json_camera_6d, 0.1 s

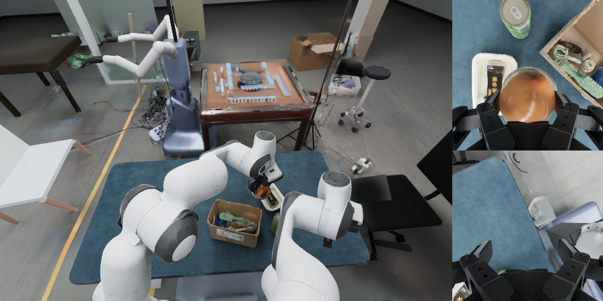R 383 313 798, 24 72 65, -36 69 -63, 85. L 168 181 1004, 7 72 69, -88 37 -30, 65. Camera 1090, -3 -68 -73
{"right": {"position": [0.383, 0.313, 0.798], "rotation": [0.902, 0.082, -0.424, -0.359, 0.690, -0.629], "gripper": 0.085}, "left": {"position": [0.168, 0.181, 1.004], "rotation": [0.475, 0.582, -0.660, -0.877, 0.374, -0.302], "gripper": 0.065}}

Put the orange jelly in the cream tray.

{"right": {"position": [0.383, 0.313, 0.798], "rotation": [0.902, 0.082, -0.424, -0.359, 0.690, -0.629], "gripper": 0.085}, "left": {"position": [0.185, 0.185, 1.034], "rotation": [0.504, 0.563, -0.655, -0.858, 0.408, -0.311], "gripper": 0.026}}
